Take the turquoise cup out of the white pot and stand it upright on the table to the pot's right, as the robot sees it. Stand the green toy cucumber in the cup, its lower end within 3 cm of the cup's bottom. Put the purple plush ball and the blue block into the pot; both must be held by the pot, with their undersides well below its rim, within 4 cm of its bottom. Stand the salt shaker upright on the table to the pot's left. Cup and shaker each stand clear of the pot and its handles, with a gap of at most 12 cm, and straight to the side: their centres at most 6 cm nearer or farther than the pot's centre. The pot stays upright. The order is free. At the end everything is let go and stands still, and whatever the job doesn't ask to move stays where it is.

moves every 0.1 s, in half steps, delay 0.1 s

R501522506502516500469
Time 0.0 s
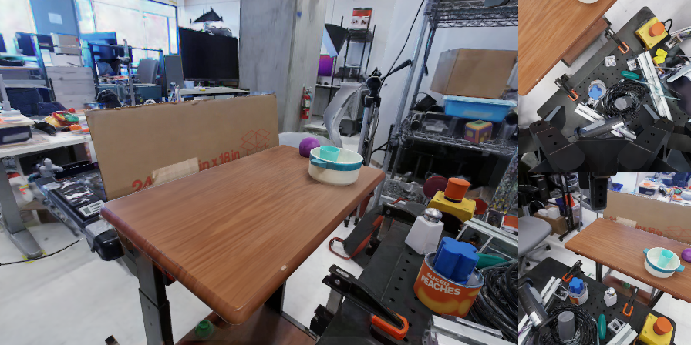C523 R574489333498600502599501515085

R502546510502530498469
R505582517504554497469
R508602521501566496484
R508618523503576495500
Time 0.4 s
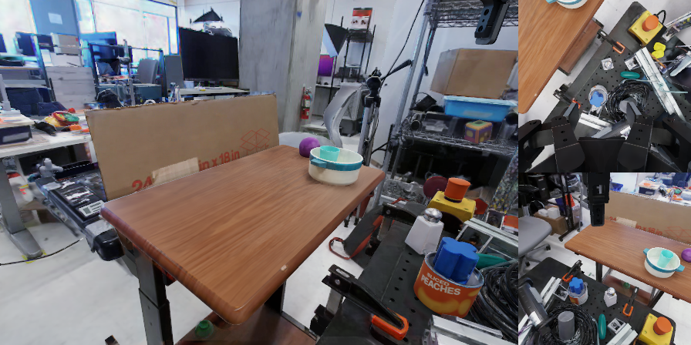C523 R574500336500600505599501487054

R508620525503578495500
R508620523503578495500
R510620523503578495500
R509618521501576496500
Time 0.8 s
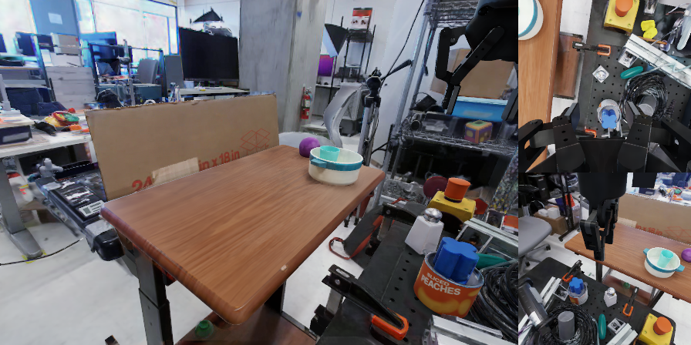C523 R575521341505600506581499442054

R510620523503576495500
R509618521503576495500
R509616521503574495500
R509592515501558496500
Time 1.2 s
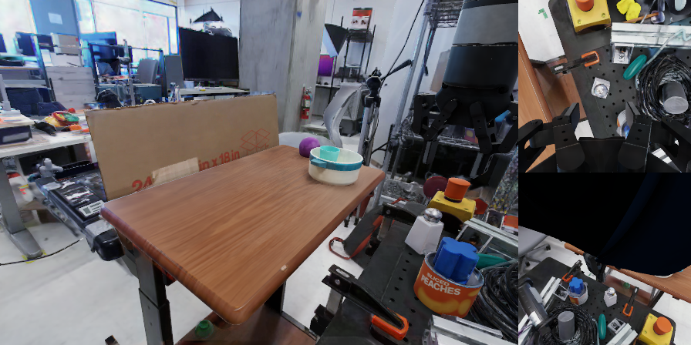C523 R577541345510599505546500411054

R508572511500544498500
R507536503500522498500
R504518497500510498500
R503504495
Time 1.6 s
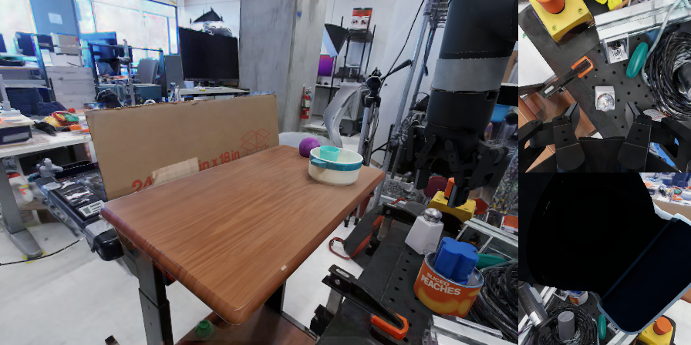C523 R577550347511599504528501404054

R501504496
R503504495
R501504496
R502502498
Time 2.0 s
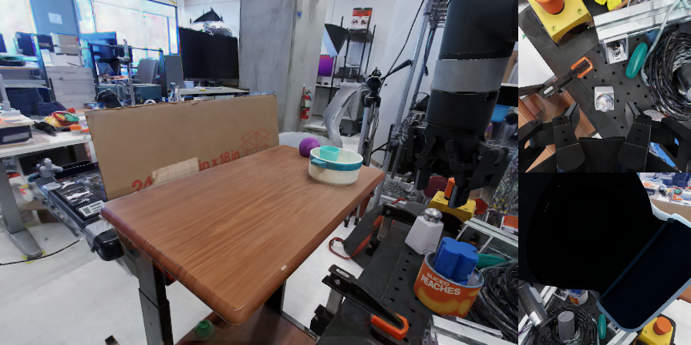C523 R578550347512599504528500404054

hold
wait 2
R500518498500498500500
R500538498500494500500
R500556498
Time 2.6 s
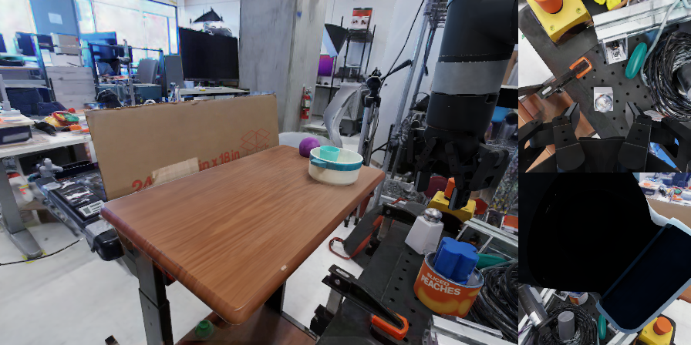C523 R578553346512599504529500404054

R500560498
R500560498
R500558498
R500542498
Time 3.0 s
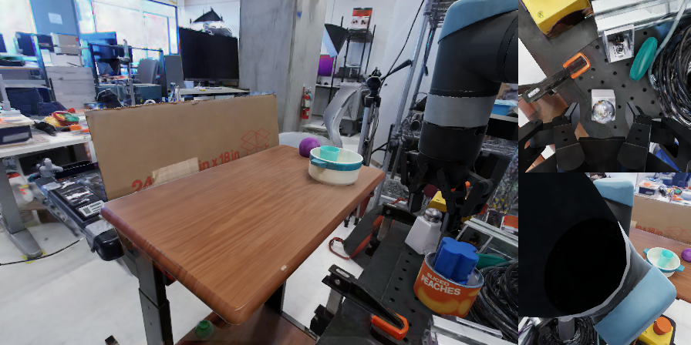C523 R577563346512599504531500405054

R500530498
R500514498
R500508498
R500502498500500500460
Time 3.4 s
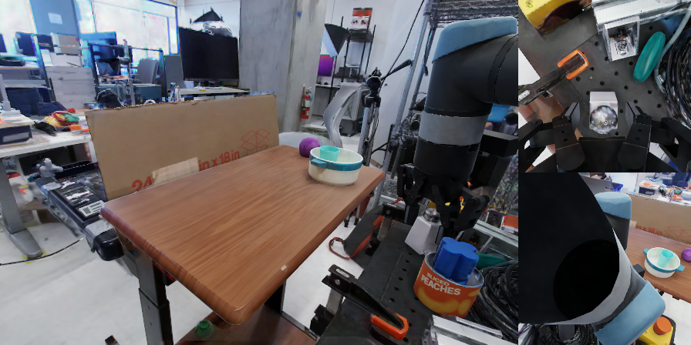C523 R577567346512599504531500405054

R500500498500500500460
R500500498500500500460
R500500498498500500461
R500500500500500500470
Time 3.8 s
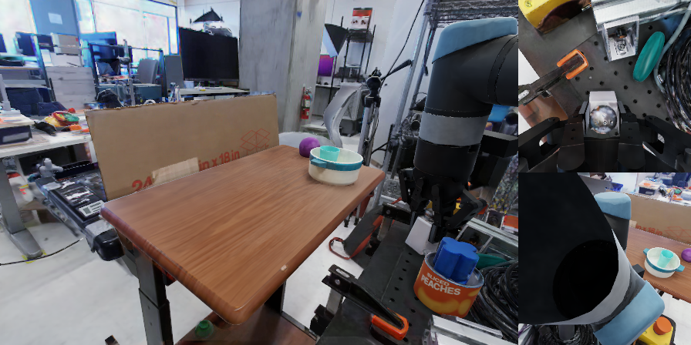C523 R577567346512599504531500405030

R500500500500500500470
R500478500500500500470
R500456500
R489422508500510502490
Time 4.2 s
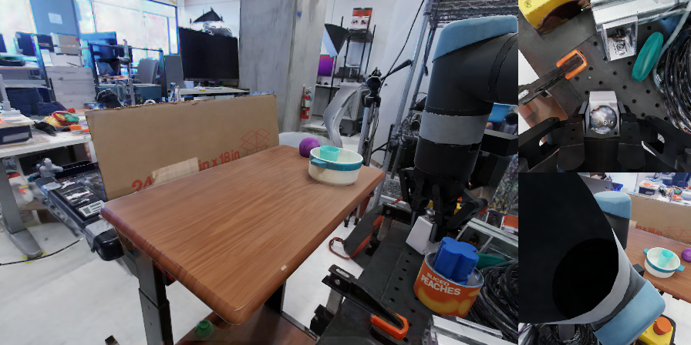C523 R578564346512599503531499405030

R477406518500520502490
R438410543502532502490
R410426559502536500490
R383456576502540500490
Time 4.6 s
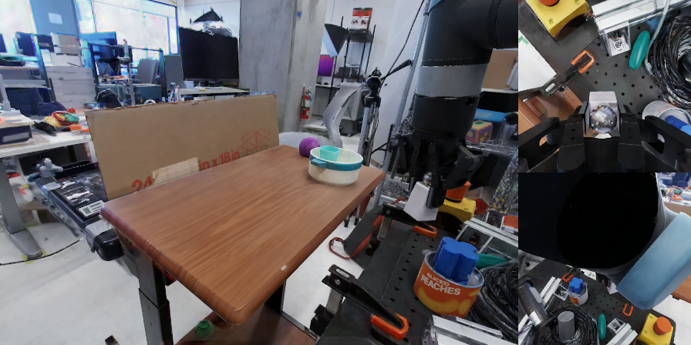C523 R569549352512599502515500401030

R377474579500540500490
R372494582500540502490
R372500582500540502490
R381514576500538500490
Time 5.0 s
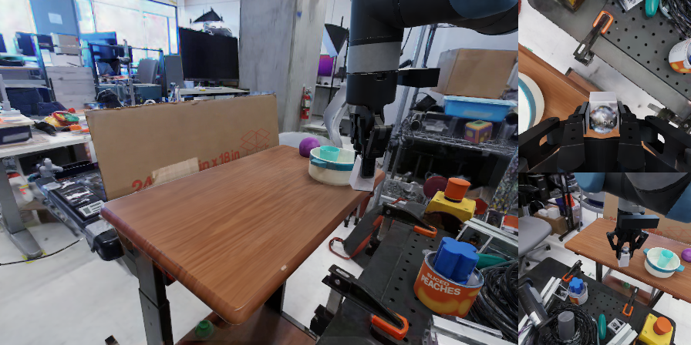C523 R547546366512599499490500401030

R388520571500536500490
R423532549500526500490
R451536532500520500490
R482526511500508500490
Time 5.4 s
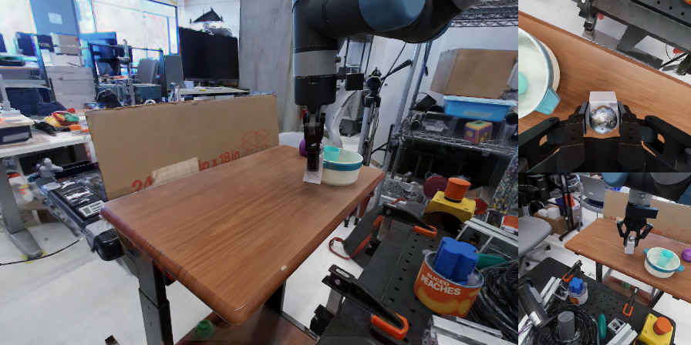C523 R532551376512599497472500404030

R489510506
hold
hold
hold
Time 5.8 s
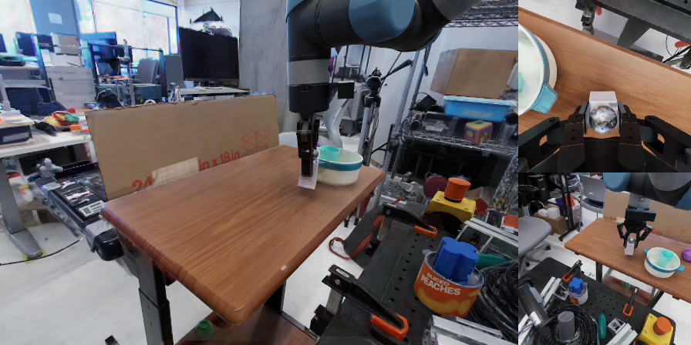C523 R530553376512599497471500404030

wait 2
R500510502
R500522502
R500526500
R502524500
R502518498
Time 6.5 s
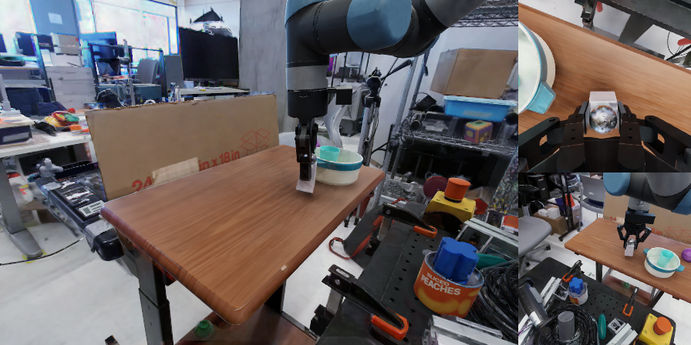C523 R530556377511599497471501404030

R502518498
R502512498
R504508499
R504502497498500500518
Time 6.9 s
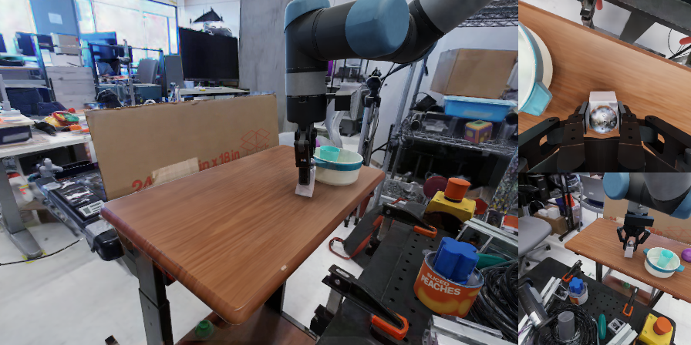C523 R530557377511599497471501404030

R504502497498500500518
R504502497498500498518
R504502499500502498514
hold
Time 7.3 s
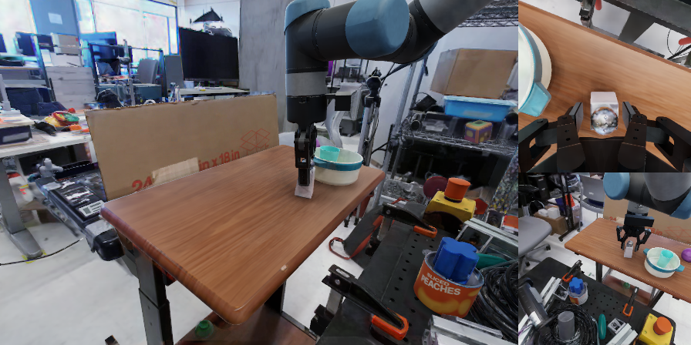C523 R530558376512599496471500404048

hold
hold
hold
R500480500
R500462502
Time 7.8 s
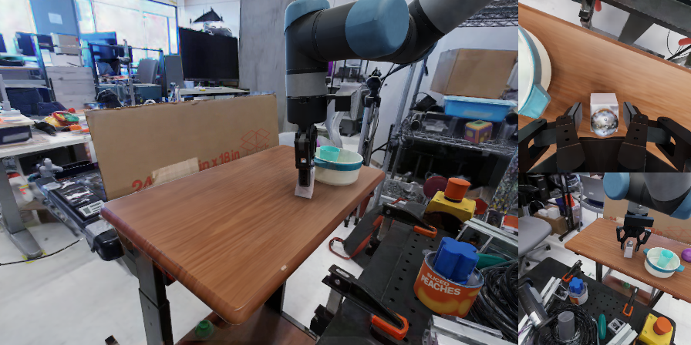C523 R530558376512599496470500405048

R500438502
R498426502
R504434510502506502512
R509450519503512504512
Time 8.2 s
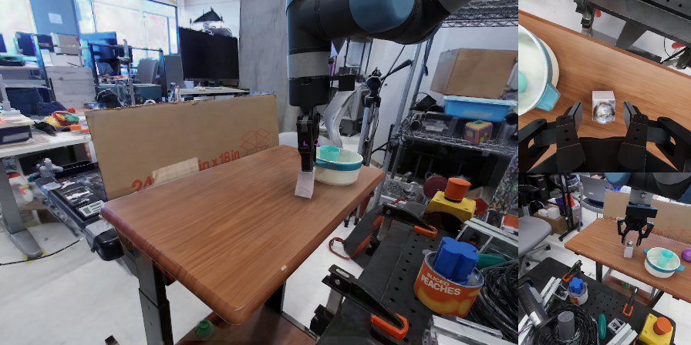C523 R531547376512599496470500405049

R528470546505528505511
R540476568505540507500
R556484596508556509500
R564488607508562511500
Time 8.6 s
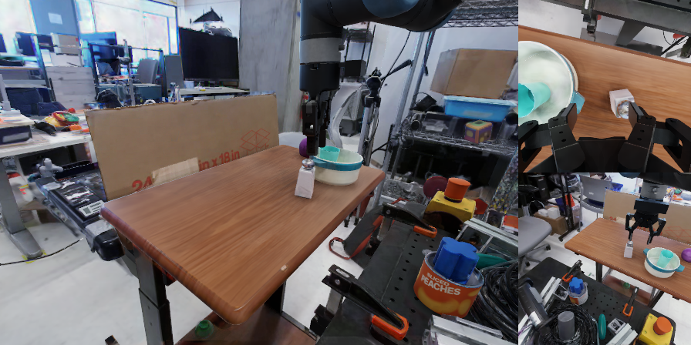C523 R537543387508600496449501414060

R564498607508564511500
R561504599508558509500
R542512572505544507500
R531516552505532505500
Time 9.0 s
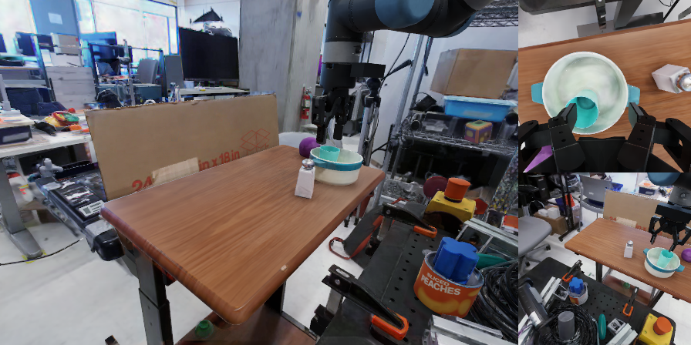C523 R548544404501600499422500438060

R512514522503516504500
R506508511502508500500
hold
hold
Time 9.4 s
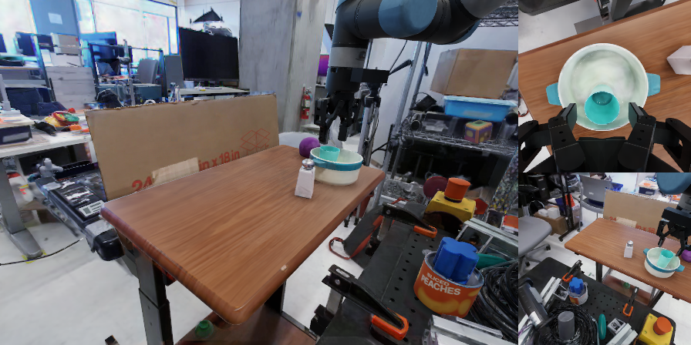C523 R550545407500600500418500443060

hold
hold
R496518503500508500500
R497532505498518500500
R497544505498516500500
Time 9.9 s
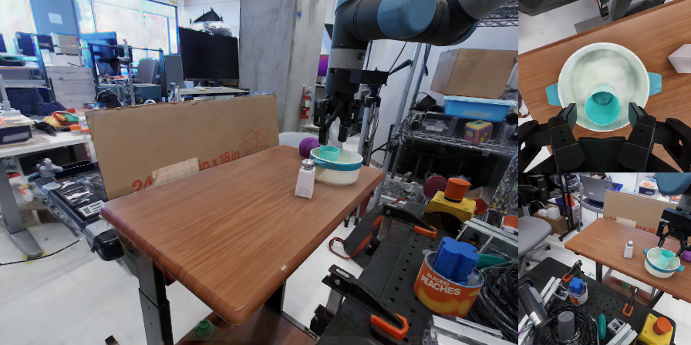C523 R550548407500600500415500447060

R498544500500508500500
R500536500
R500528500
R500514500
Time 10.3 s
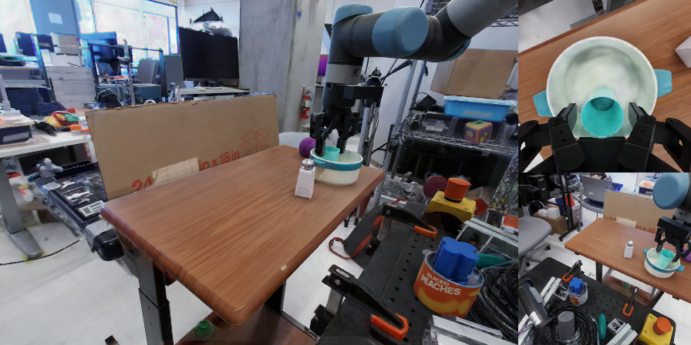C523 R549554408500600500413500450060

R500506498
R502500498500500500460
R502500498500500500460
R500500500500500500460
